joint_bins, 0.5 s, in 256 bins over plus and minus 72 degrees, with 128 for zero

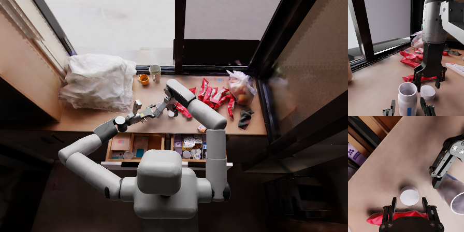R joints 111 0 -129 -53 41 -6 77, 509 -8 211, 0 0 -100, 71 71 0, 58. L joints -83 61 109 -99 -79 -10 -14, 524 89 222, 56 -79 -26, -82 -58 1, 60. Camera -86 -36 1298, 46 1 -89, 2 -100 0

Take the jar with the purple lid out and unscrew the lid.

136 132 130 118 130 132 129 213 124 138 128 122 128 131 124 215
